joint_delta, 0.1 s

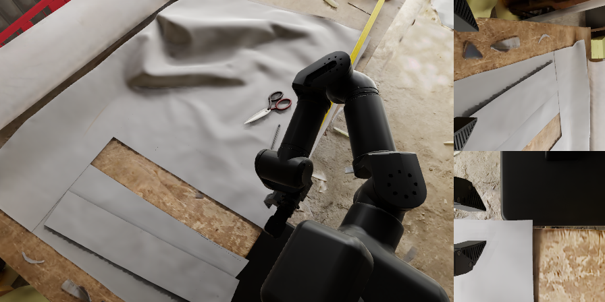R joints -88 -59 115 -153 -97 74 -32, 150 -202 39, 0 0 -100, 100 1 0, 43. L joints 30 16 37 -150 15 64 -36, 370 335 127, 78 -23 -59, -26 -97 3, 108. Camera 190 51 1034, 21 -31 -93, -84 -55 0

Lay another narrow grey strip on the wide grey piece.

R508501506501513497497502
